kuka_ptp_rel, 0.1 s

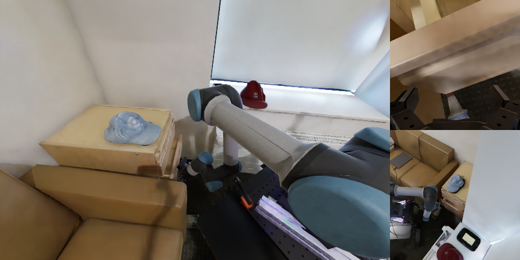R joints -184 6 102 -214 -59 -31, 485 225 -299, 29 49 -82, 57 -78 -26, 85. Camera 73 411 500, 62 -45 -64, -55 -83 5

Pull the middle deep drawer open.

PTP_REL {A1 0.00, A2 -2.88, A3 2.22, A4 3.37, A5 -1.83, A6 -1.65}
GRIP(83.3)
